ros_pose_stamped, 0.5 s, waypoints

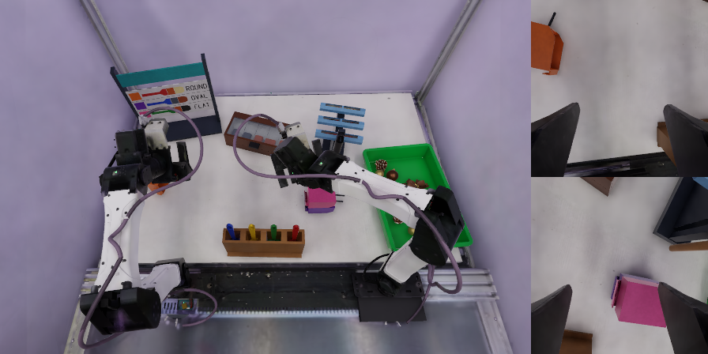R 303 -52 181, 69 7 -72, 25 -96 15, 87. L 272 302 241, 67 -13 -73, -5 -99 14, 87. Camera -157 29 973, 48 2 -88, 0 -100 -3
right_pose: {position: {x: 0.3027, y: -0.0521, z: 0.1809}, orientation: {x: 0.915, y: 0.147, z: 0.375, w: 0.022}}
right_gripper: {position: 0.0874}
left_pose: {position: {x: 0.2724, y: 0.3019, z: 0.2407}, orientation: {x: 0.929, y: 0.004, z: 0.362, w: 0.073}}
left_gripper: {position: 0.0874}

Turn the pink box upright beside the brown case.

right_pose: {position: {x: 0.2877, y: -0.0741, z: 0.1628}, orientation: {x: 0.879, y: 0.419, z: 0.225, w: 0.020}}
